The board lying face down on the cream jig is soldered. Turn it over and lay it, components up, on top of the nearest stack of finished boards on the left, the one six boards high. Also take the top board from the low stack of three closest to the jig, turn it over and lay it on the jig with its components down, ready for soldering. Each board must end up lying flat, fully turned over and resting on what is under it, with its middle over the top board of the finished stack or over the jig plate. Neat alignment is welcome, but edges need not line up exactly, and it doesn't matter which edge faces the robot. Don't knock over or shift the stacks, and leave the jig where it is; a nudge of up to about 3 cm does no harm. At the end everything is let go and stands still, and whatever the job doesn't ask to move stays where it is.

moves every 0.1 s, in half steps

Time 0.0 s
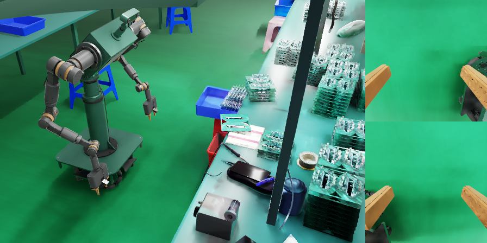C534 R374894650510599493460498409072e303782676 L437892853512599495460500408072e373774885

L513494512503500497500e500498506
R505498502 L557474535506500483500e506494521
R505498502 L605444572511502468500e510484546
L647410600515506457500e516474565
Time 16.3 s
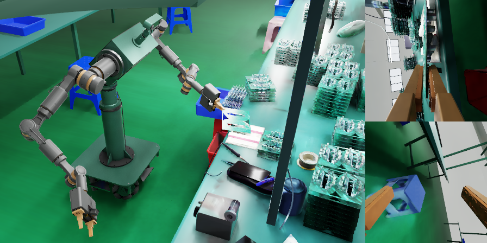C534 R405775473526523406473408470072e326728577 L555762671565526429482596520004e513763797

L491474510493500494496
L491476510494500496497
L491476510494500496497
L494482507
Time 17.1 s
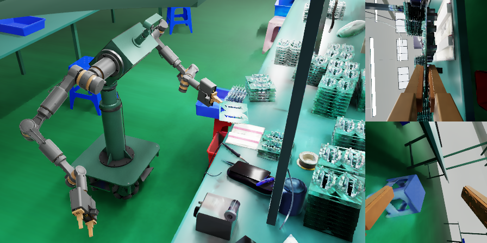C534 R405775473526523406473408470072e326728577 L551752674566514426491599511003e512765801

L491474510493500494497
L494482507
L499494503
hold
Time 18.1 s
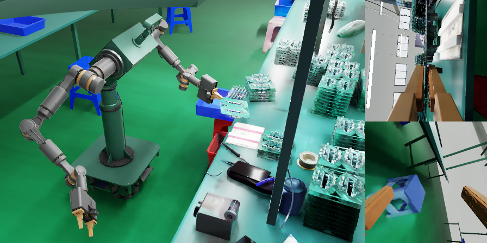C534 R405775473526523406473408470072e326728577 L553747678567512427480598498003e511767803

L528476527466492544497e487514505
L533472534459490553497e483516507
L538470541453488558497e481518508
L543470547446488563497e478522509
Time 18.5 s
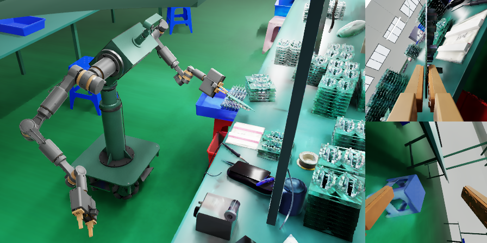C534 R405775473526523406473408470072e326728577 L559743685567516428449581470003e508770804

L549474556442488569497e474524511
L553474567439486573497e472524511
L554476573435484574497e470526510
L555480581433482573497e468526511
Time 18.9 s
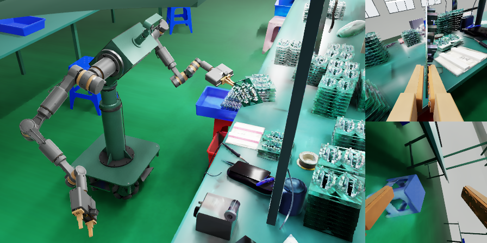C534 R405775473526523406473408470072e326728577 L571737700566518427425512435003e502776807

L553484588432482571497e466526512
L553490593431484569497e464526513
L551494598430484567497e464526513
L549498603433482562497e463524511
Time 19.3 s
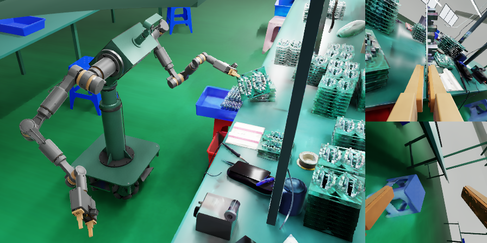C534 R405775473526523406473408470072e325728577 L582735720568514428447442438003e494781809

L543504599437484556497e464522508
L538508599440486553497e464520508
L532508595445486546497e468516507
L527508586451486539497e472514505
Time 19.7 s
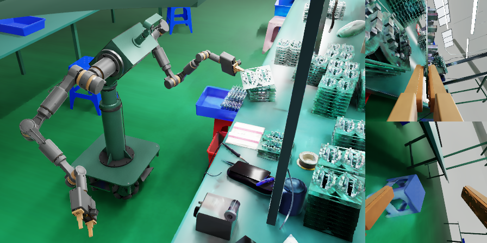C534 R405775473526523406473408470072e325728577 L589736740572509431482407469003e487785811

L520510574457488533497e474512504
L514508561465492525497e480510504
L510506546475494519497e486506502
L506504526487496510497e492502501
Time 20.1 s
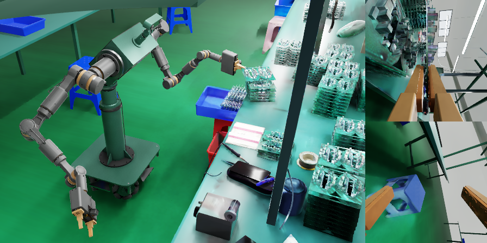C534 R405775473526523406473408470072e325728577 L592738752575507434500400490003e483787812

L500500506e496502502
hold
hold
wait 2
L512512502e505500513
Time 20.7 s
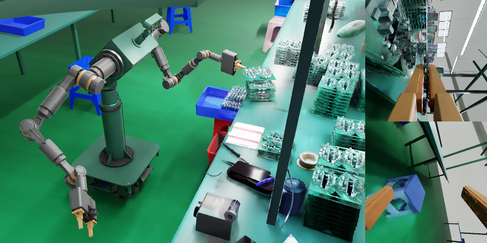C534 R405775473526523406473408470072e325728577 L592738752575505434500400492003e483787812

L537538511500504500497e514502533
L541544516e515500537
L522522512e508500520
L503502503
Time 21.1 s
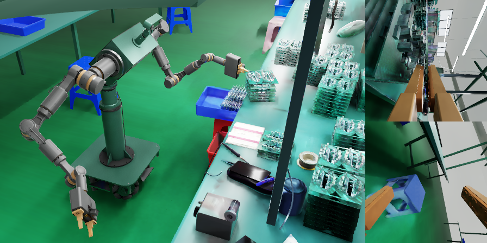C534 R405775473526523406473408470072e325728577 L598745754574506433501400492003e485788818

hold
hold
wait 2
L500502500500502500514
L501504497500502500510
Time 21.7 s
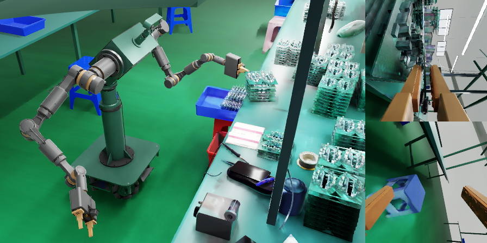C534 R405775473526523406473408470072e325728577 L598745754573506432501400493011e485788818

L502502499500500500516
L500500500500500500510
L498498501500500500517
L498498501500500500513
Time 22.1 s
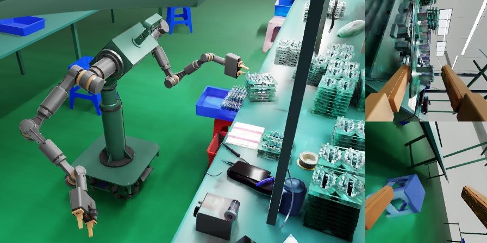C534 R405775473526523406473408470072e325728577 L598744754573506432501400493034e485788818

L496500502500500500505
L493500505
L487498512
L485496515
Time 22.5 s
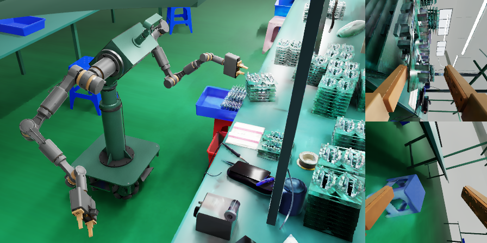C534 R405775473526523406473408470072e325728577 L597745755573506432501400492037e484788819

L485498515
L486500512
L490500508
L489492509
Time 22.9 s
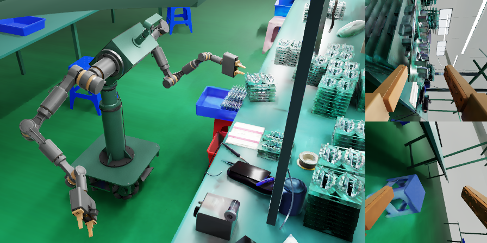C534 R405775473526523406473408470072e325728577 L594745757573506432501400492037e482789821

L484484513
L487484512
L492480507
L496474506
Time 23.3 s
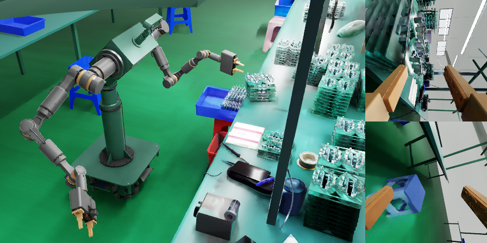C534 R405775473526523406473408470072e325728577 L591741760573506432501400492037e482789821

L497476503
L499486503
L498496501
hold
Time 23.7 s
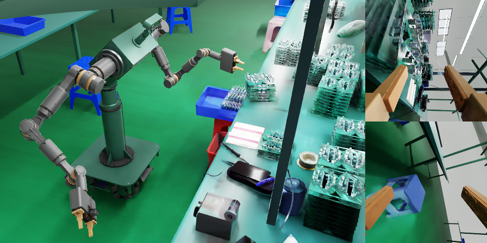C534 R405775473526523406473408470072e326727577 L591739760573506432501400492037e484788821

hold
R503492497498498501500e499496498
R514468488493492505500e503480490
R532434478487484512500e506456482
R549404471480476519500e511434474
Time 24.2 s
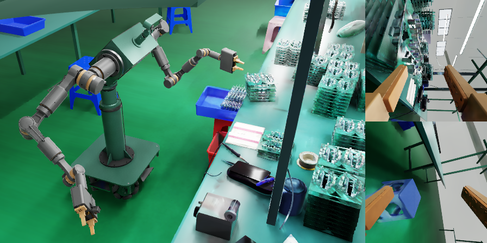C534 R411766470534519408482405474072e327721575 L591738760573506432501400492037e484788821

R563380470475470528500e518414469
R576366473473468535500e524396469
R589354481469464541500e535380470
R598350492468462548500e544368475
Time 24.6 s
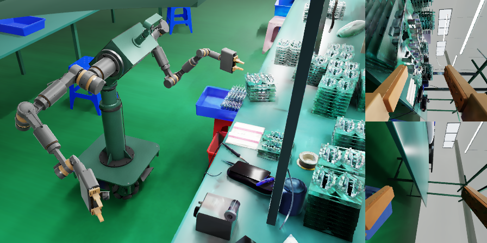C534 R428738466553513416513401493072e333699569 L591738760573506432501400492037e484788821

R601352499466464553500e554362484
R606360511464466560500e567356494
R603378520466472566500e581356508
R592356518461476564500e585354523
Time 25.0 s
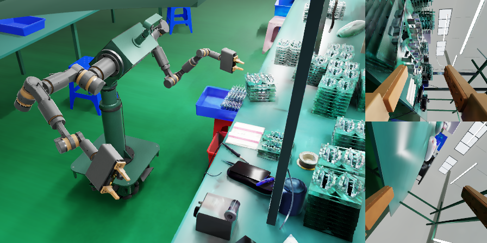C534 R449710468564521426554420525072e347670568 L591738760573506432501400492037e484788821

R590366525460480566500e592364534
R583374529458488565500e596378543
R580374532457494559500e595392552
R573376535459496554500e593406557
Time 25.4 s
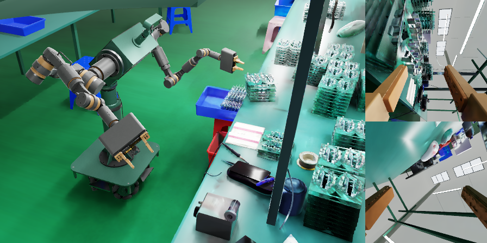C534 R466684474559527424580463548072e367644578 L591738760573506432501400492037e484788821

R567378537460500549500e579428556
R559390538464502539500e576438558
R555396540466502533500e568448556
R545414536472504527500e554462547
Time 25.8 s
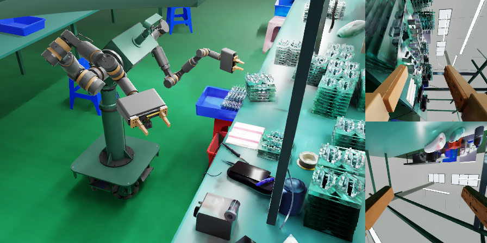C534 R478661482550522416586500551072e382632589 L591738761573506432501400492037e483788821

R534438529479502517500e540474535
R521462520489500509500e522486523
R507484508e508494510
hold
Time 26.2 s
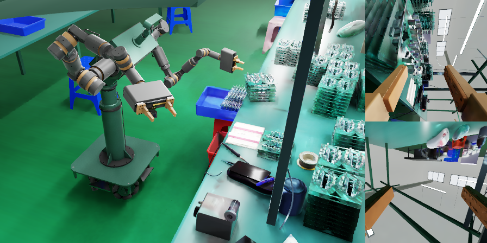C534 R482655485548519414586509550072e386629594 L591738761573506432501400492037e483788821

hold
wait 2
R510504504497500503500e516496508
R542516518489498520500e550494516
R585532539479494539500e591498527
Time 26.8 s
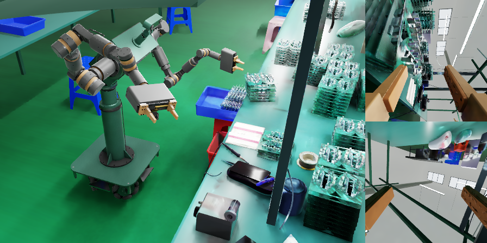C534 R486658487546519413584521549072e394629596 L591738760573506432501400492037e484788821

R628556564469490552500e629508540
R668582591460484564500e661524554
R700614623456476570500e683548569
R720646660451468570500e686576583
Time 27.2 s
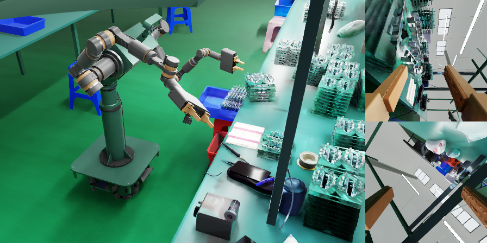C534 R522676508550514414555571544072e425635608 L591738760573506432501400492037e484788821

R725680699450460566500e678602595
R632618629472474537500e600566558
R620632649475470534500e587576564
R651684726461454544500e604612596
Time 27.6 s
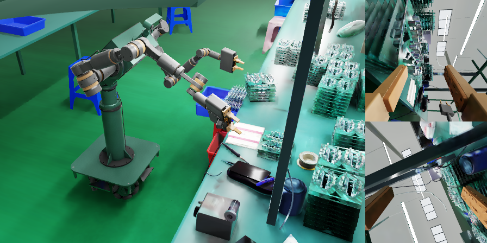C534 R552699536562510422524592531072e449650622 L591739761574506433501400492037e483788821

R600646664480468530500e569582567
R576636668484468524500e551578566
R583666732476456527500e553600589
R548630664489470520500e533570560
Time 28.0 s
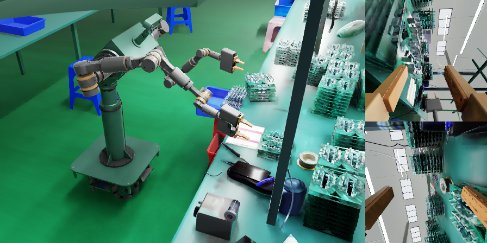C534 R575740584581517444491598517072e464672640 L591739760573506432501400492037e484788821

R528598636492474512500e520554548
R526598654489472511500e517558553
R514586624496478510500e511546543
R504534546500492504500e504516516
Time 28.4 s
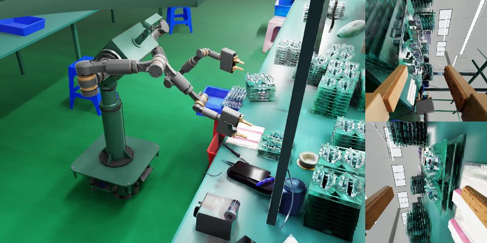C534 R579756609588520456483598510072e468681648 L591739761574506432501400492037e483788821

R500504506
hold
hold
hold
R511506491e503512492
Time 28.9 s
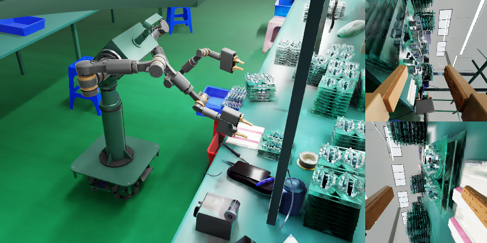C534 R580755609588519457483598509072e468683648 L591739761574506433501400492037e483788821

R537516470e509540475
R552522453e511562463
R539518458e508552471
R515510479e503524486
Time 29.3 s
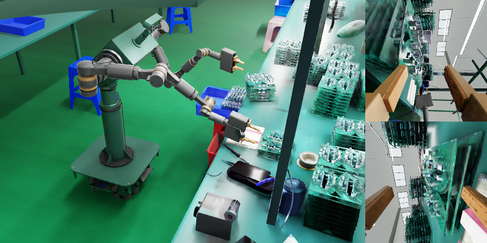C534 R588759602588520456483598510072e470691643 L591739761574506433501400492037e483788821

R502502495
hold
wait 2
R509506496
R517512493
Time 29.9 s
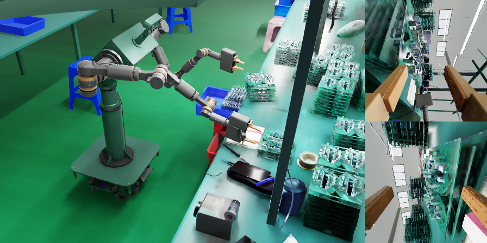C534 R589759601588519456483598509072e470693643 L591739761574506433501400492037e483788821

R521510489
R523506488
R514502492
R509502494
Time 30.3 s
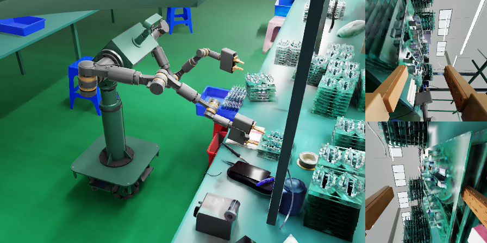C534 R593760599588519456483598509072e470698640 L591739761574506433501400492037e483788821

R510502494
R506502493
R503500497
R503498497501500502486
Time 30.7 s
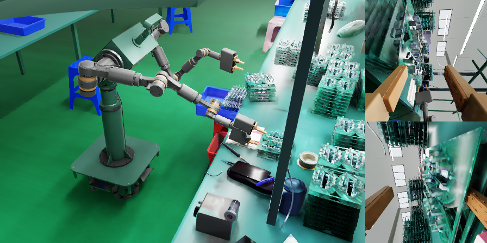C534 R595761599588520456483598509069e470700640 L591739761574506433501400492037e483788821

R501498497502500504486
R501498497502500504478
R502498499501500502483
R499498498503500501477
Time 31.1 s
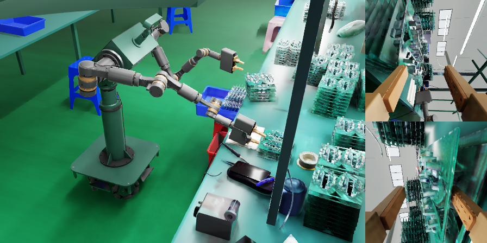C534 R595761599587522457480598510046e470700639 L591739761574506433501400492037e483788821

R500498500503500503483
R501496497502500504477
R499498498502500504483
R499498498502500504477
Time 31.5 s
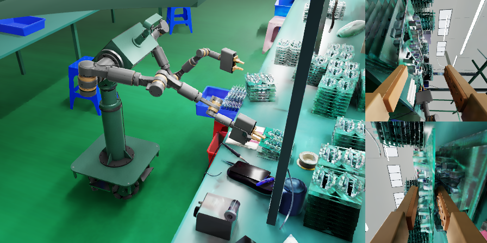C534 R595761598587525457478597511013e470698638 L591739761574506433501400492037e483788821

R500498500503500503483
R500496500503500503492
R500494500
R491488506499500498500
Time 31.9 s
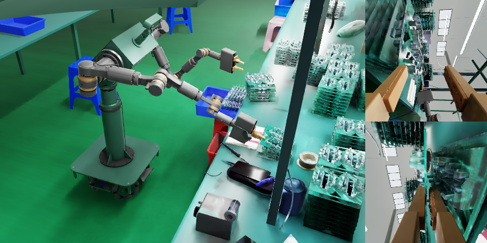C534 R595759598587525457477597512004e470696638 L591739761574506433501400492037e483788821

R482482509498500494500
R479484513498500494498
R480482510496500495498
R480480510496500495498
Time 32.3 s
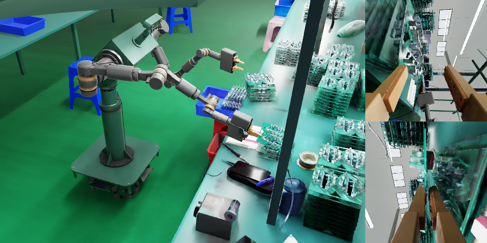C534 R590756600587521456482598510004e470691641 L591739761574506433501400492037e483788821

R480482510498500494498
R486486508
R486488508498500496498
R482484509498500494498
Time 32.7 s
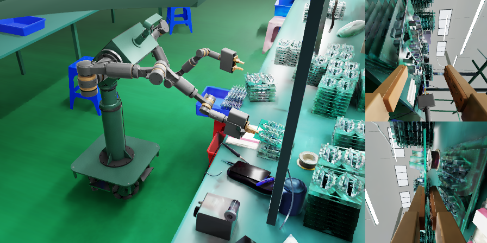C534 R588753602588516456486599509004e469688643 L591739761574506433501400492037e483788821

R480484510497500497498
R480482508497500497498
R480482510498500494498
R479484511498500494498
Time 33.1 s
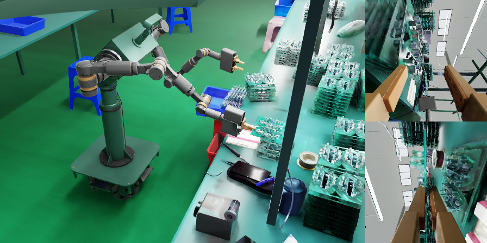C534 R583749604589511456491599506004e468684647 L591739761574506433501400492037e483788821

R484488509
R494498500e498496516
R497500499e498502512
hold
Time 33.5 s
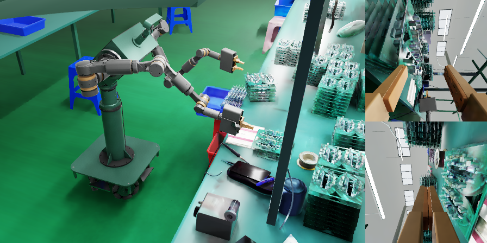C534 R582747605589509456492600504000e468683649 L591739761574506433501400492037e483788821

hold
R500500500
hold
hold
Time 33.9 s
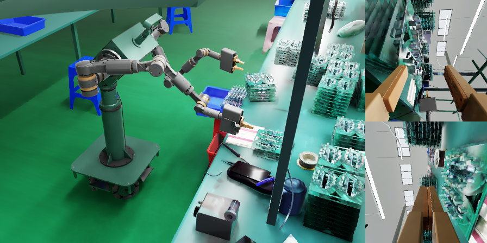C534 R582747605589510456492600505000e468682649 L591739761574506433501400492037e483788821

hold
hold
R494512502502500504528
R491522506504500509528
R491524506506502510521
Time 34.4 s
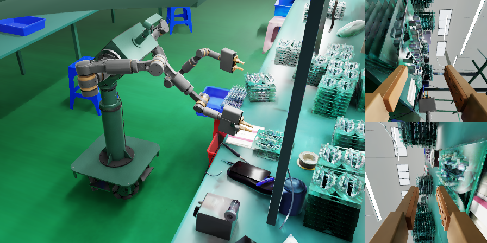C534 R581750606589515456487599507023e468682649 L591739761574506433501400492037e483788821

R494510502504502505510
R496512502502500506529
R496518502504500509528
R494518502504500509519
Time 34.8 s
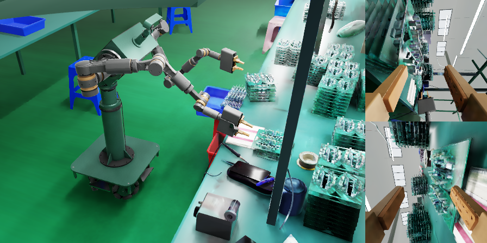C534 R580754607587521456481598509052e467681649 L591739761574506433501400492037e483788821

R496514502505500507508
R496512502
R497512499501500502516
R497514499501500502516
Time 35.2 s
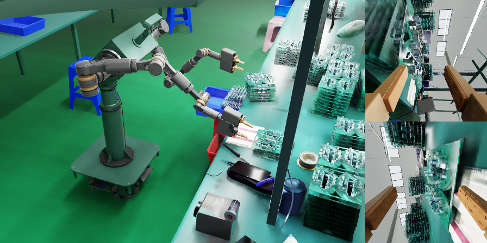C534 R579756607587524456479597511069e467680649 L591739761574506433501400492037e483788821

R498512501500500500508
R500510500
R500508500
R501506497
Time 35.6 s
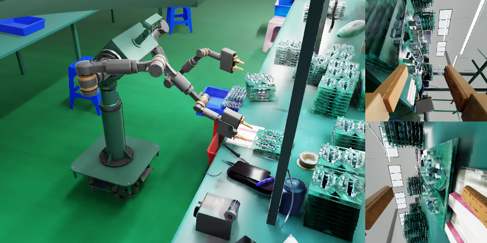C534 R579758607587524457479597511073e468682648 L591739761574506433501400492037e483788821

R503506497
R504506498
R504504498
R504504498
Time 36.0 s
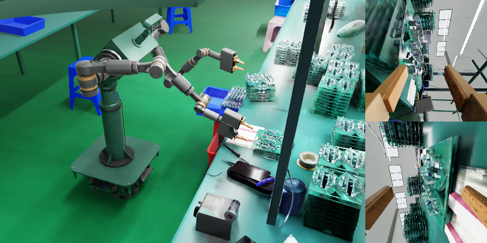C534 R580759607587524457479597511073e468683648 L591739761574506433501400492037e483788821

R503504497
R501504497
R504502498
R504502498
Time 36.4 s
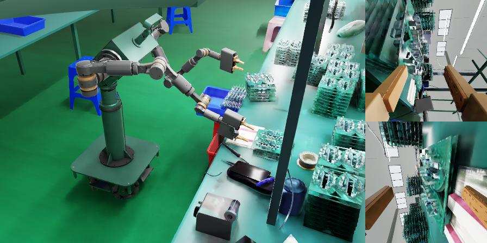C534 R581760607587524457479597511073e468684648 L591739761574506433501400492037e483788821

R503500497
R503500497
R504502498
R506502498
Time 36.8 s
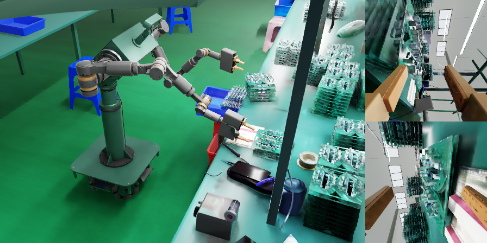C534 R582760606587524457479597511073e469685647 L591739761574506433501400492037e483788821

R505502496
R503500497
R501500497
hold
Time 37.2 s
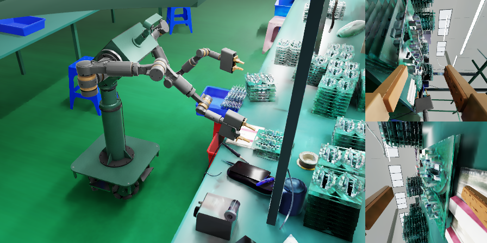C534 R582760606587524457479597512073e469686647 L591739761574506433501400492037e483788821

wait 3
R507504495
R512506493
R511506491
R508504493
